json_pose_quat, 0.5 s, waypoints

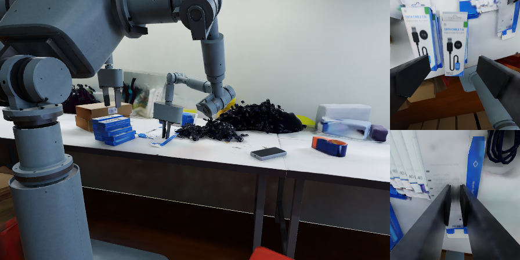R 462 -70 22, 2 13 -99, -6 -99 -13, 14. L 362 169 196, 1 0 -100, -33 -94 0, 80. Camera -647 -542 382, 93 26 -26, 27 -96 0
{"right": {"position": [0.462, -0.070, 0.022], "rotation": [0.065, -0.997, 0.031, -0.009], "gripper": 0.014}, "left": {"position": [0.362, 0.169, 0.196], "rotation": [0.001, 0.986, -0.166, 0.005], "gripper": 0.080}}

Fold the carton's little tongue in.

{"right": {"position": [0.478, -0.068, 0.020], "rotation": [0.065, -0.998, 0.016, -0.006], "gripper": 0.000}, "left": {"position": [0.362, 0.169, 0.195], "rotation": [0.003, 0.987, -0.161, 0.005]}}
